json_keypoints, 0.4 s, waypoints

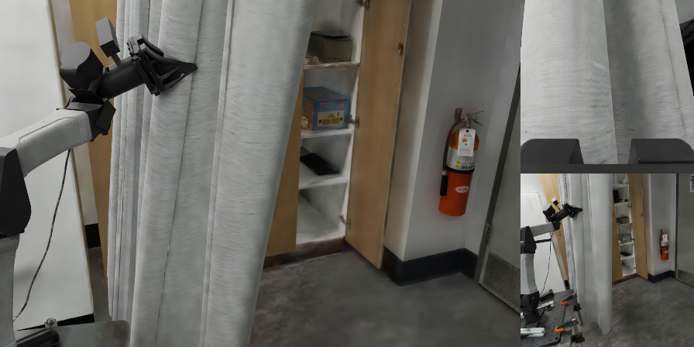R 357 361 542, 92 1 39, 16 -92 -36, 9. Camera 321 -607 708, 17 91 -38, 98 -18 0
{"arm": {"points": [246.5, 360.2, 494.6, 354.7, 374.2, 546.7, 359.3, 347.5, 536.4]}}

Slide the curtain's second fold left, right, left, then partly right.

{"arm": {"points": [246.1, 360.0, 502.3, 350.0, 377.9, 560.5, 354.9, 359.6, 554.0]}}
